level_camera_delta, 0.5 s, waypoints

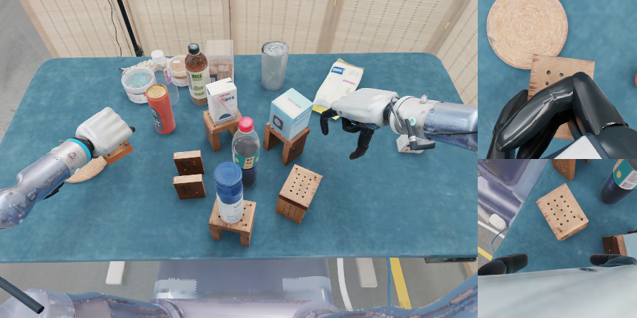R 200 508 362, -27 93 -26, -52 9 85, 69, tips -14 87 126, -24 144 140, -27 79 86, -39 82 70, -56 79 65. L -324 604 434, -30 93 20, 66 5 75, 68, tips 11 87 125, 27 145 140, 30 80 88, 41 82 68, 57 79 64. Camera 712, -1 84 54, 100 2 0

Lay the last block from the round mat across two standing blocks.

R677549584523524458494t500500500i500498500 L629468463504551498455t500500500i500499500
